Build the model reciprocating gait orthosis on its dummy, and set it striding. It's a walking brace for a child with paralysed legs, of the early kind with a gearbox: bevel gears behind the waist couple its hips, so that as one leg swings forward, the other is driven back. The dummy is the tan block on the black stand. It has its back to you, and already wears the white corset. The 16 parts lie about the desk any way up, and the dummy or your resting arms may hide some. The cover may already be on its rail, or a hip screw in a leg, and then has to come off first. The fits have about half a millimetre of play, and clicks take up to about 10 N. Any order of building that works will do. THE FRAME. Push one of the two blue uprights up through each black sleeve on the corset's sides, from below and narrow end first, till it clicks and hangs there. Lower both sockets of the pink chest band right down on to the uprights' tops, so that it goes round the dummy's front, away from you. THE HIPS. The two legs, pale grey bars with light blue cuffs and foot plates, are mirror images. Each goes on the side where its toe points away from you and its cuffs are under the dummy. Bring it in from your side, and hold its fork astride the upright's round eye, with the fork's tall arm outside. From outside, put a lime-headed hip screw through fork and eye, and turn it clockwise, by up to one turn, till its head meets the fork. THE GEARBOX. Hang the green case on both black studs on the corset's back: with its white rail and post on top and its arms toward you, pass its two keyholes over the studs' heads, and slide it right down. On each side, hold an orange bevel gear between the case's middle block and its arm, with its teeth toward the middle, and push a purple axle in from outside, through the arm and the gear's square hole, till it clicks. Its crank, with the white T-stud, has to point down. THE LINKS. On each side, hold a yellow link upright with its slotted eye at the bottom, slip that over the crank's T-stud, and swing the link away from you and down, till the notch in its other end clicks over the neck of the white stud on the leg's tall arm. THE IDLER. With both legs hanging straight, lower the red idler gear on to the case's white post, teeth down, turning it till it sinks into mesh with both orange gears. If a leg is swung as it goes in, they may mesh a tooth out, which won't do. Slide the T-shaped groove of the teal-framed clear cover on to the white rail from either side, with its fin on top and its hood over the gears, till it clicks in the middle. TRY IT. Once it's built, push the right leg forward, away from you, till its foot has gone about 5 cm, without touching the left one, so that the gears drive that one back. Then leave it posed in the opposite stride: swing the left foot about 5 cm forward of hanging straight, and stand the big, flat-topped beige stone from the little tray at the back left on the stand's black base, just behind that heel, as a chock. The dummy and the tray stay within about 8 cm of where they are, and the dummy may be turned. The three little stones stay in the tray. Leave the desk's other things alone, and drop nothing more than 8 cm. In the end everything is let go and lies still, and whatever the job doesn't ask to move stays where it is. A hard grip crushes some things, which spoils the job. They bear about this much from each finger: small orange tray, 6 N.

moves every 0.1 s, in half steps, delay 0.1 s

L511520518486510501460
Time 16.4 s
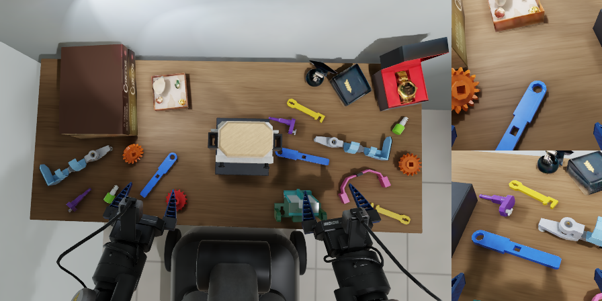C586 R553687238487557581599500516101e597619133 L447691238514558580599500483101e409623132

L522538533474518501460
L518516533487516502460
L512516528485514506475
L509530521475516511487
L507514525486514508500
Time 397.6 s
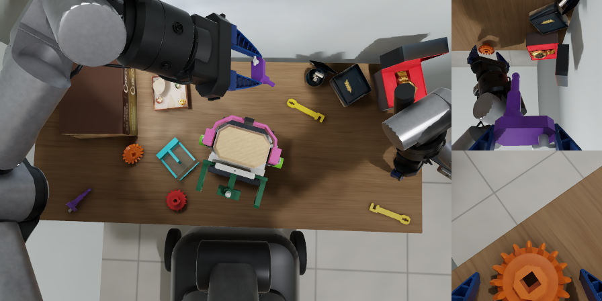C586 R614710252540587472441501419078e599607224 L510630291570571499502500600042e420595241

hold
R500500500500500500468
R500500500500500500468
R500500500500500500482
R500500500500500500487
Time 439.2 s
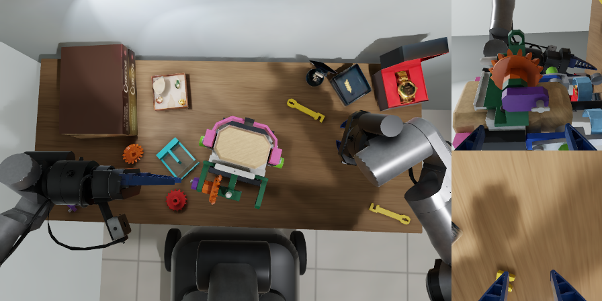C586 R566702273500598521475521405032e597633202 L470653244600500498500600502059e387621188

R479502525494510510500
R482502524496510511500
R485500519497508510500
R486500520497506510500
R484502521497506510500
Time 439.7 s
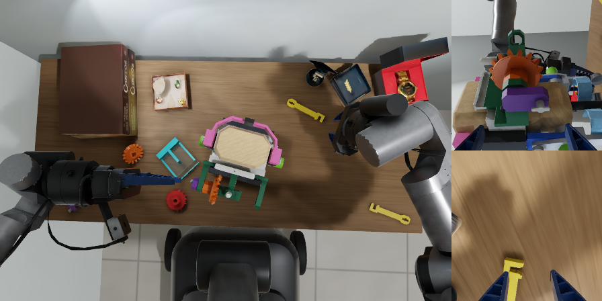C586 R561703278492598517467513407032e593633206 L470653244600500498500600502059e387621188

R484502521497508510500
R485500519498508508500
R487500518498506508500
R487500515498504508500
R490500513498504503500
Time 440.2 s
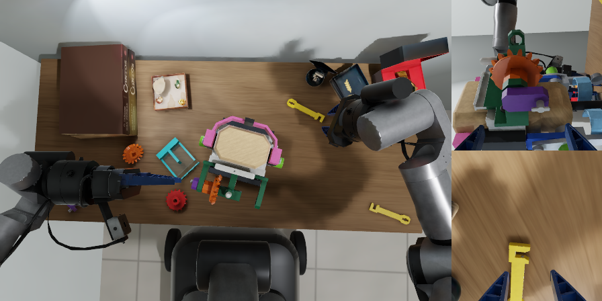C586 R557704282486598514461508408032e590633210 L470653244600500498500600502059e387621188

R491500511498504503500
R491500511500504504500
R493500512500504504500
R491500511499504506500
R492500509
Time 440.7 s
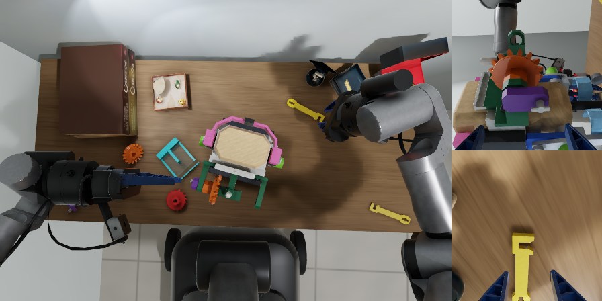C586 R555704284482597514458505410032e588633212 L470653244600500498500600502059e387621188

R494500510498504503500
R494500510
R494498510500502504500
R492500509500502504500
R494500510500504504500
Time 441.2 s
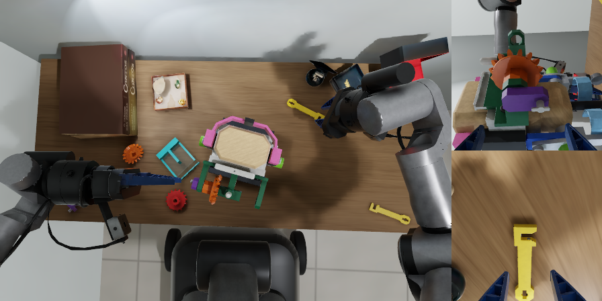C586 R554704286480597513455502411032e586633214 L470653244600500498500600502059e387621188

R492500509
R492500509498504503500
R492500509
R495498509500502504500
R497498505
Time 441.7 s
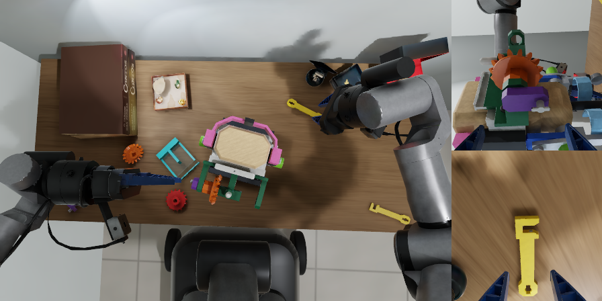C586 R552704288477597512453500412032e584633216 L470653244600500498500600502059e387621188

hold
hold
hold
R498508503
R495514504
R495518502
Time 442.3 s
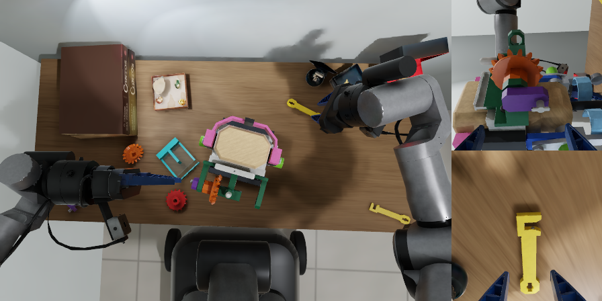C586 R551705288476596512453500412032e584633216 L470653244600500498500600502059e387621188

R497516501
R497516501
R497512501
R498510499
R500510500
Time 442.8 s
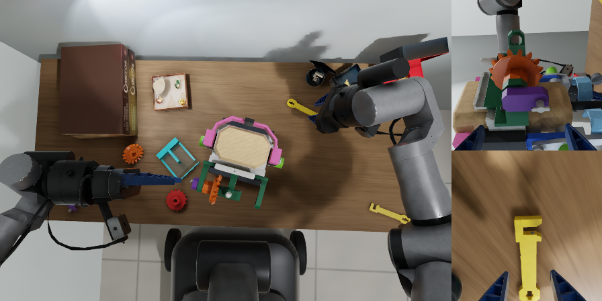C586 R550708289476596512453500412032e582633217 L470653244600500498500600502059e387621188

R499512502
R497512501
R497510501
R500510500
R500510500
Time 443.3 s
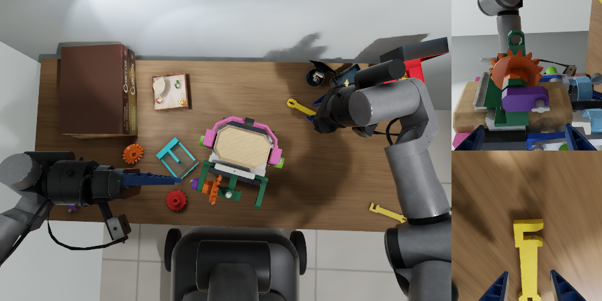C586 R550711289476596512453500412032e581634217 L470653244600500498500600502059e387621188

R500508500
R500508500
R499510502
R497510501
R497510501
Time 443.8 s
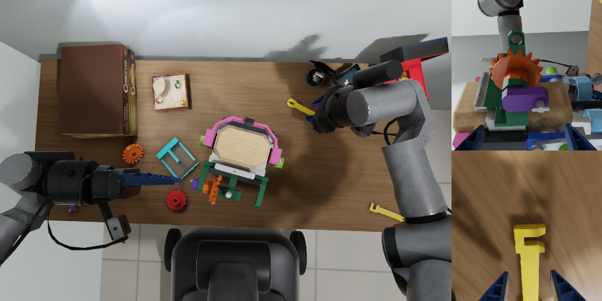C586 R549713289476596512453499412032e580634218 L470653244600500498500600502059e387621188

R500508500
R501504498
hold
R501502498499500497468
R501502498499500497468
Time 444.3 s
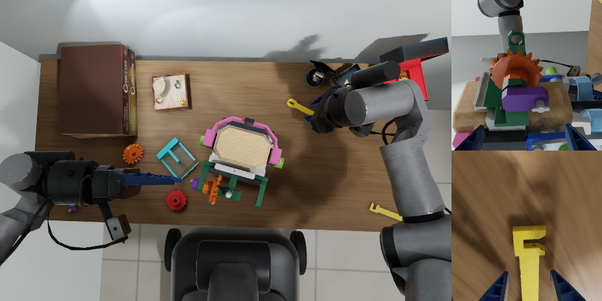C586 R549714289476596512452500412017e579634218 L470653244600500498500600502059e387621188

R500500500500500500483
R500500500500500500488
R500500500500500500488
R500500500500500500488
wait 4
R500488500
R500476500
R503478502
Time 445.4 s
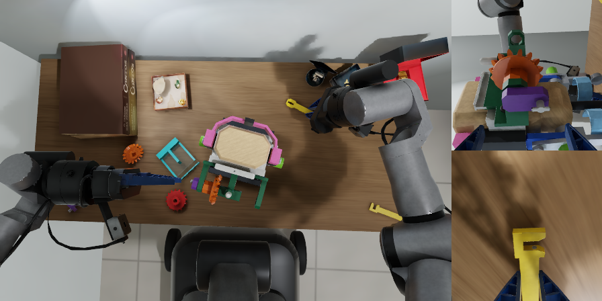C586 R549712289477596512453500412013e579634218 L470653244600500498500600502059e387621188

R504480500
R503474499
R503470502
R503476502
R502488501
